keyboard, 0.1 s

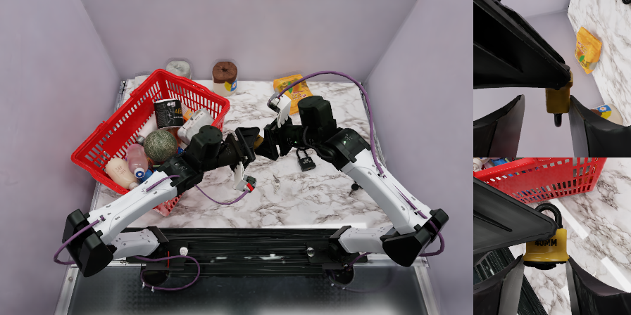R 90 673 406, -76 52 39, 56 23 80, 49. L 62 665 419, 87 30 39, -30 95 -6, 49. Camera 973, 2 88 47, 100 -2 0

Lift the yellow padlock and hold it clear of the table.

R> x42
